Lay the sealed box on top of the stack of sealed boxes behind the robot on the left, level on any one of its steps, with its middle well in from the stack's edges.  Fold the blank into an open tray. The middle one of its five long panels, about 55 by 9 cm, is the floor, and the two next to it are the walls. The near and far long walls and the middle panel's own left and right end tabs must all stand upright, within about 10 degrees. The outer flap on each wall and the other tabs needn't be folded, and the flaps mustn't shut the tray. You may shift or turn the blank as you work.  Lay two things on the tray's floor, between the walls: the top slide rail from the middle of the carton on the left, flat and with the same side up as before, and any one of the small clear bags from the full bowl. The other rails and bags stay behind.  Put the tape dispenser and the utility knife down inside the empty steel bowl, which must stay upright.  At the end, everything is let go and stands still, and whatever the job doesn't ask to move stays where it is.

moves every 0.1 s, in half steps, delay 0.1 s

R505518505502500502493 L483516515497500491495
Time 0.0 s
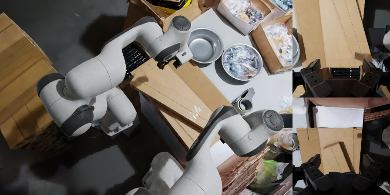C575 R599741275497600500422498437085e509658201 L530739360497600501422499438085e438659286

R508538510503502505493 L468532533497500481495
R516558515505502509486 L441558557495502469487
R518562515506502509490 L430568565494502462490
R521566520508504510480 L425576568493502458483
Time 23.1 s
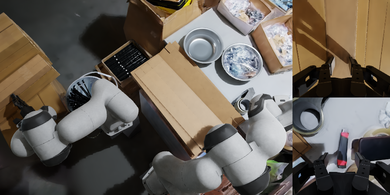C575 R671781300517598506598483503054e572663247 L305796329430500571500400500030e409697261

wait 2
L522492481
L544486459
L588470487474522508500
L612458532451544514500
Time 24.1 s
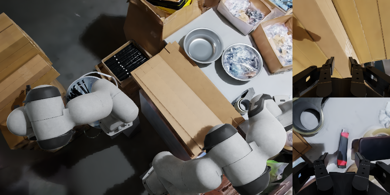C575 R671781300517598506598483503054e572663247 L333787342462533586523413544030e424669281

L605466584432558516500
L604470589432558516500
L599486584434556519500
L592496577435558521500
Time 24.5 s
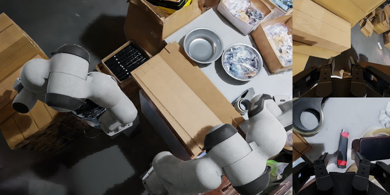C575 R671781300517598506598483503054e572663247 L354780361490571570559447561030e443654309

L588510576439560526500
L586520574440562528500
L596540564446564529500
L602552557450566528500e570518563
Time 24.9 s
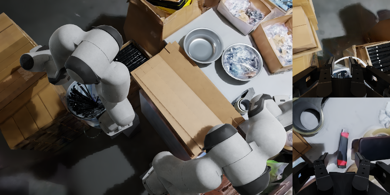C575 R671781300517598506598483503054e572663247 L374783378498594535591487539030e462653328

L606568541461564524500e554518552
L608576535468562523500
L606578533472560519500
L604576535475558518500
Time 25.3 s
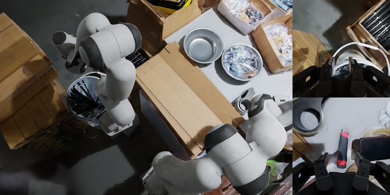C575 R671781300517598506598483503054e572663247 L397796388491599511599510491030e474657339

L605576541478554512500
L604576543482550509500
L603574551487544502505
L600572556490540498505
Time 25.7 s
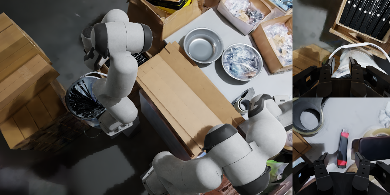C575 R671781300517598506598483503054e572663247 L420811398485599501586514450031e482663349

L599572560493534493508
L600570564496530489500
L598568564497526483507
L596568564497526483500e493544552
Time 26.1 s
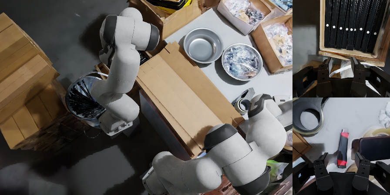C575 R671781300517598506598483503054e572663247 L443825411491600500570507429040e487672359

L574556552498520487506e490538543
L554542538500514490500
L520520514499508496500
L506508501
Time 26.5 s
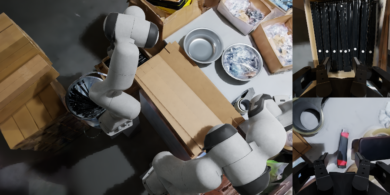C575 R671781300517598506598483503054e572663247 L457835421499600501560501420046e487679367

L495502493
L497502493
L499502496
L497502495
L497502495
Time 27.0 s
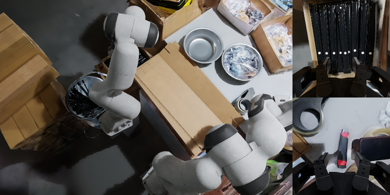C575 R671781300517598506598483503054e572663247 L458836421499600500560501420046e487680367

hold
hold
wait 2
R505526485500508500500
R511550470500518500500
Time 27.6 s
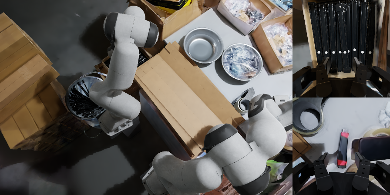C575 R671782300517598505599483502054e573664247 L457836420499600500560500420046e487680367

R520590467498518500494
R524608478500512500494
R521594496500506500494
R518570503
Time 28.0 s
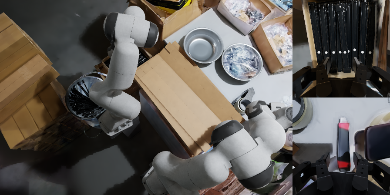C575 R675800294517598503598483492047e580670251 L457836420499600500560500420046e487680367

R509532508
R505522505
R504510499500500500460
R504504501500500500460
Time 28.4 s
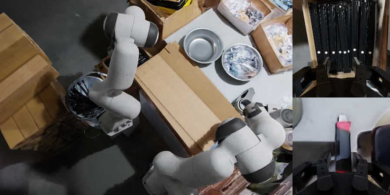C575 R676809295517598503598483492044e585675254 L457836420499600500560500420046e487680367

R502498502500500500460
R500500500500500500466
R500500500500500500466
R500500500500500500466
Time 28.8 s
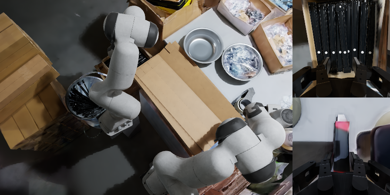C575 R677809295517598503598483492034e585675254 L457836420499600500560500420046e487680367

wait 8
R498470502
R495440505502502500490
R490394510502506500490
R483374515502506502490
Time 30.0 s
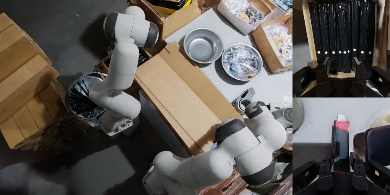C575 R677801296518598504598483491034e582672252 L457836420499600500560500420046e487680367

R461396546500508502490
R444424575502510502490
R429470603502510500490
R427490605504510501490
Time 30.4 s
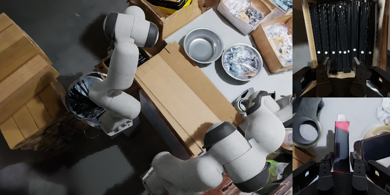C575 R668781308517598504597484484034e572664250 L457836420499600500560500420046e487680367

R429500601502512500490
R429500603502512500490
R430500608502512500490
R430498608504512503490
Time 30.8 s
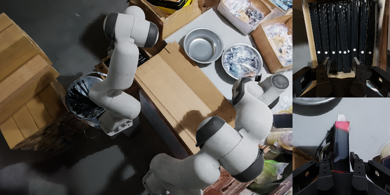C575 R653781330517598506596485476034e567664255 L457836420499600500560500420046e487680367

R433498606502510502490
R433498606502510500490
R433498606502512500490
R430500608502512500490
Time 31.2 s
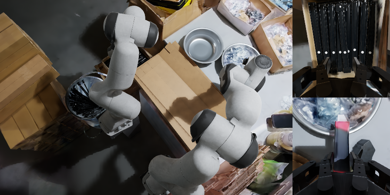C575 R637781353516598507594487468034e565667263 L457836420499600500560500420046e487680367

R430498608502510500490
R432498608502510500490
R431498606502512500490
R432496608502512500490
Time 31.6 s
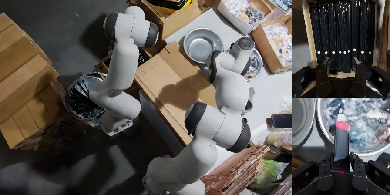C575 R622781376516598508591488461034e562674273 L457836420499600500560500420046e487680367

R430498609502510500490
R432498610502510502490
R434504610502512500490
R432508608502512500490
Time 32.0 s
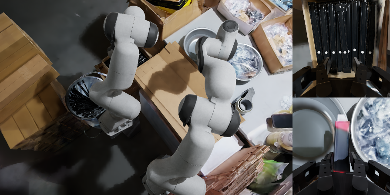C575 R607782398516598509588490453034e559684285 L457836420499600500560500420046e487680367

R447552580502508500490
R469588551502506500490
R494590521
R498560514502502498490
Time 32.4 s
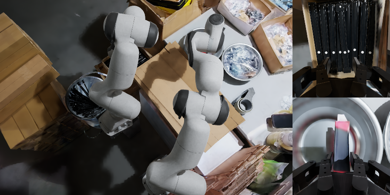C575 R597795412516598509585491448034e557699295 L457836420499600500560500420046e487680367

R497524508
R497520504
R499524504
R500524502
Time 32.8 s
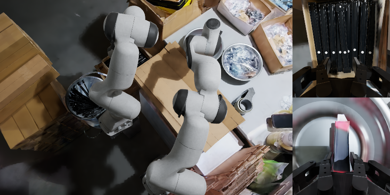C575 R597803413516598510584491447034e557705297 L457836420499600500560500420046e487680367

R499510504500500500514
R498500502500500500510
R498498500498500500510
hold
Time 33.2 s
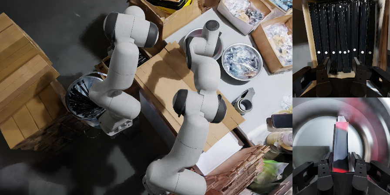C575 R597805413516598510584491447042e558707298 L457836420499600500560500420046e487680367

hold
hold
hold
hold
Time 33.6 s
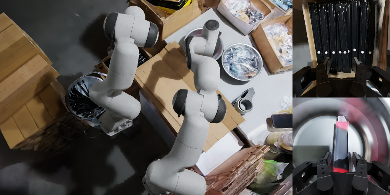C575 R597805413516598509584491447044e557707298 L457836420499600500560500420046e487680367

hold
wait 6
R494470497
R491440494
R487396479
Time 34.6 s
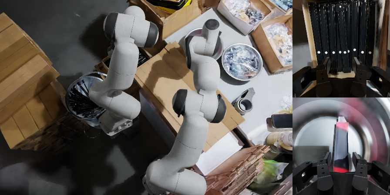C575 R597802414517598510584491447044e557704297 L457836420499600500560500420046e487680367

R487380467
R514410431502502502500
R542448402502504502500
R568488380504506503500
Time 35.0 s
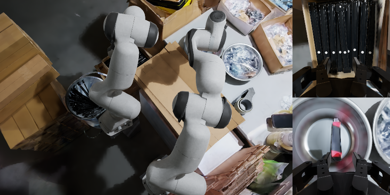C575 R598780405517598509583491446044e555687288 L457836420499600500560500420046e487680367

R565494384506504503500
R559496386504504503500
R561496387504504501500
R563496387504504501500
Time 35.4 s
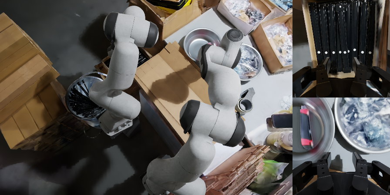C575 R613779381516598510581493442044e559673274 L457836420499600500560500420046e487680367

R561496385504504501500
R561494385504504503500
R563494387504504503500
R562494389504504503500
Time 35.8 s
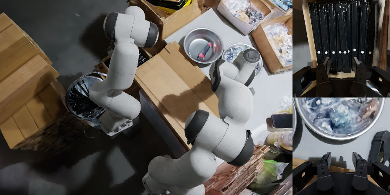C575 R627778357515598512578495438044e561664261 L457836420499600500560500420046e487680367

R562496389504504501500
R562496389504504501500
R563496387504504501500
R562494391504504501500
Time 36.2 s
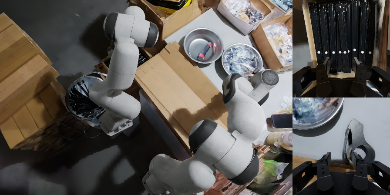C575 R642777333514598513576498435044e562660251 L457836420499600500560500420046e487680367

R560494393504504501500
R546496415
R534498435502502500500
R510498475
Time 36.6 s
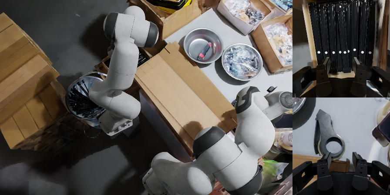C575 R654776313514598514573499432044e563658245 L457836420499600500560500420046e487680367

R499498494
R493500503
R496500501
hold
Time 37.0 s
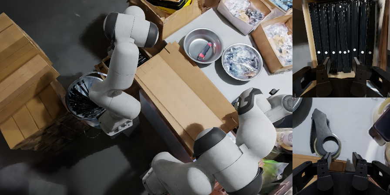C575 R655776311514598515573500432044e563658244 L457836420499600500560500420046e487680367

hold
hold
hold
hold
hold
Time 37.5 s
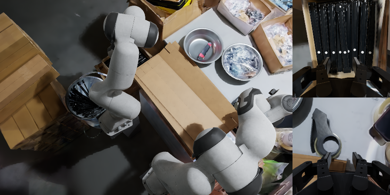C575 R655776311514598515573500432044e563658244 L457836420499600500560500420046e487680367

hold
R505532505500496500500
R510564512500494500500
R519608522500494500495
R523622529502492500495
R520598524502496500494
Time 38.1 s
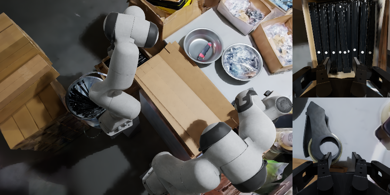C575 R657791313513598515576499435041e570663249 L457836420499600500560500420046e487680367

R516566515
R507522507500500500462
R501506504500500500464
R502500500500500500467
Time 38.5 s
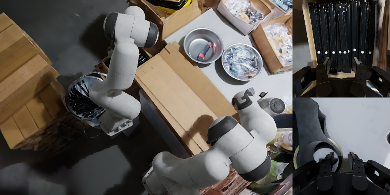C575 R659803316513598515577500436028e578670255 L457836420499600500560500420046e487680367

R502500500500500500476
R502500500500500500484
R502500500500500500484
R502500500500500500484
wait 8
R498472502
R497442504
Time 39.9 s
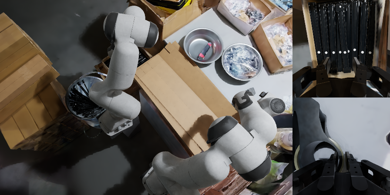C575 R659802316513598516577500436016e577669254 L457836420499600500560500420046e487680367

R490396510
R486376512498500500490
R462400542496498497490
R445430570
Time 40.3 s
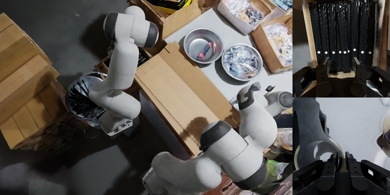C575 R657782320514598516577500436016e569663250 L457836420499600500560500420046e487680367

R428474597494500497490
R428492599495500495490
R430500597495500495490
R429504601
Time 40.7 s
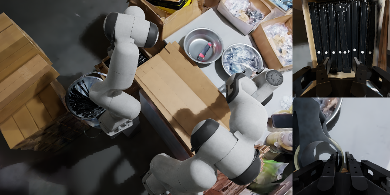C575 R642776339516598513578496437016e563661253 L457836420499600500560500420046e487680367

R431500602497500495490
R433498602497500495490
R431500604497500495490
R431498604497500495490
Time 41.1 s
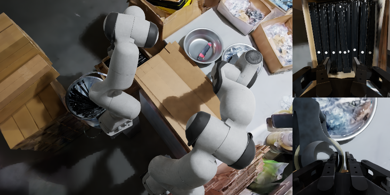C575 R626776361518598512578494438016e561665262 L457836420499600500560500420046e487680367

R433498602497500495490
R431498602497500495490
R433500604497500495490
R435500604497500495490
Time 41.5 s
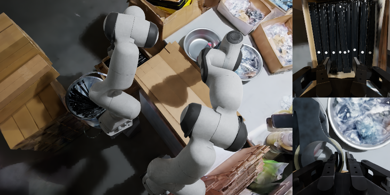C575 R611776382520597510579491439016e558672273 L457836420499600500560500420046e487680367

R435510602497500495490
R438520599497500495490
R462556564
R486580534498500498490
